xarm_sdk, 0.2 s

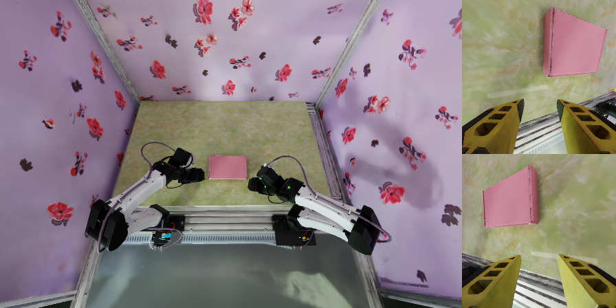R 160 -132 81, 40 37 -84, -2 -91 -41, 50. L 195 149 87, 22 -40 -89, 0 -91 41, 49. Camera -165 -5 951, 50 -1 -87, 0 -100 1
right.set_servo_cartesian([160.3, -132.4, 80.7, -153.7, -21.3, -11.2])
right.set_gripper_position(459)
left.set_servo_cartesian([194.7, 148.9, 87.5, 155.4, -11.8, 5.3])
left.set_gripper_position(447)

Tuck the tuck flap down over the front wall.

right.set_servo_cartesian([160.4, -132.3, 80.9, -153.7, -21.3, -11.2])
left.set_servo_cartesian([197.7, 147.1, 91.9, 155.0, -12.4, 5.1])
left.set_gripper_position(453)
